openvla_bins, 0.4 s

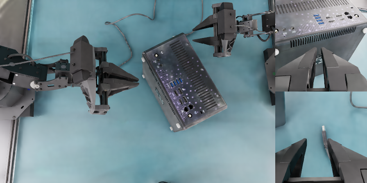R 186 -178 756, -76 0 65, -4 -100 -5, 26. L -9 -23 574, 95 3 30, 7 94 -33, 5. Camera 793, -3 -20 -98

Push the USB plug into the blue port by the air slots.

122 119 154 112 126 112 94 130 131 125 129 131 92 20
